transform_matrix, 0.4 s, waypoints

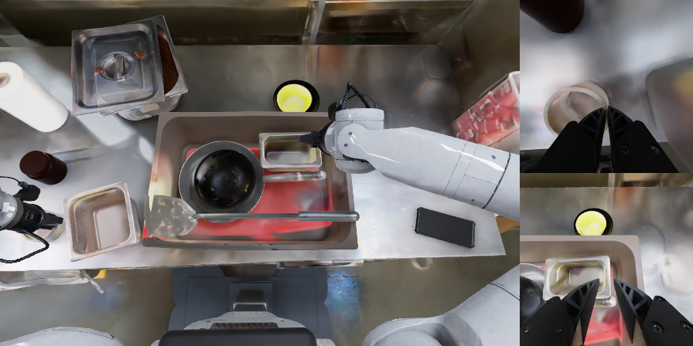R 444 -190 184, 42 -1 -91, -1 -100 0, 25. L 255 538 46, -1 0 -100, -4 -100 0, 7. Camera 136 -13 857, 32 -2 -95, 0 -100 2
right matrix: 0.906 -0.014 0.423 0.444 -0.011 -1.000 -0.008 -0.190 0.423 0.003 -0.906 0.184; gripper: 0.025
left matrix: 0.999 -0.044 -0.005 0.255 -0.044 -0.999 0.003 0.538 -0.005 -0.002 -1.000 0.046; gripper: 0.007

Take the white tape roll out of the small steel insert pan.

right matrix: 0.913 -0.033 0.406 0.467 -0.039 -0.999 0.006 -0.194 0.405 -0.022 -0.914 0.195; gripper: 0.048
left matrix: 0.999 -0.044 -0.006 0.255 -0.044 -0.999 0.004 0.538 -0.006 -0.004 -1.000 0.046; gripper: 0.020
